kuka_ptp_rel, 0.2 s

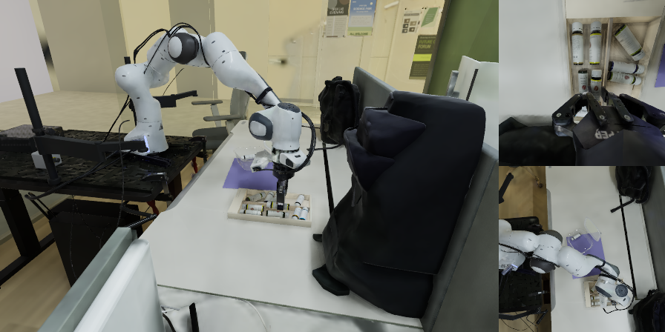R joints -19 56 -10 -81 10 135 -31, 637 -329 38, -3 -2 -100, 2 100 -2, 22. Camera 682 -1194 570, -16 90 -41, 98 18 0

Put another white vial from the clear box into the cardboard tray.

PTP_REL {A1 -0.14, A2 0.40, A3 0.19, A4 -0.10, A5 0.15, A6 0.64, A7 -0.18}
GRIP(0.2)
